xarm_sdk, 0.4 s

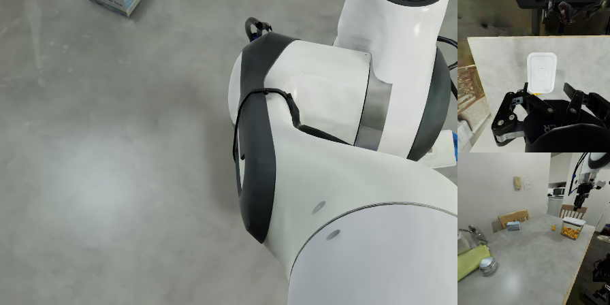R 474 -176 249, 0 0 -100, 3 100 0, 90. Camera 146 17 1014, 41 -6 -91, -14 -99 0
arm.set_servo_cartesian([473.6, -175.6, 248.9, 179.9, -0.2, 178.5])
arm.set_gripper_position(850)

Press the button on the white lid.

arm.set_servo_cartesian([475.2, -176.5, 248.2, 179.9, -0.1, 178.7])
